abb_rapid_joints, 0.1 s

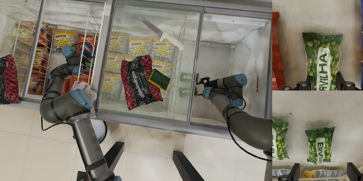R joints -89 -173 -71 -38 124 75, 640 -282 110, -20 54 -82, -97 -23 9, 79. L joints -57 -187 -38 -48 88 -52, 739 612 51, 0 -4 -100, 100 -9 0, 40. Camera 462 83 1343, 9 7 -99, 14 -99 -6
T_ROB_R: MoveAbsJ [-89.5,-173.1,-71.1,-38.2,124.4,75.5], vmax, fine, tool0;
T_ROB_R: g_MoveTo 78.5;
T_ROB_L: MoveAbsJ [-57.3,-186.7,-38.1,-47.9,87.6,-52.2], vmax, fine, tool0;
T_ROB_L: g_MoveTo 39.6;

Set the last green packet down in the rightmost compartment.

T_ROB_L: g_MoveTo 0.0;
